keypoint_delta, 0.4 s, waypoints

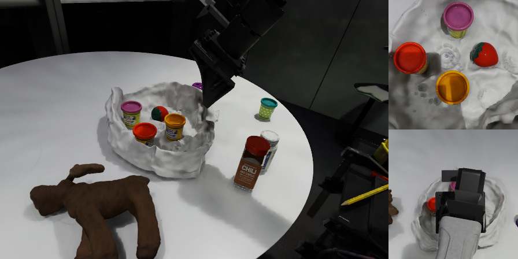R 66 207 428, -52 84 13, 26 1 96, 70. Camera 348, 7 57 82, 99 -13 0

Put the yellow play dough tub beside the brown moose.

R493497502496497506492495498
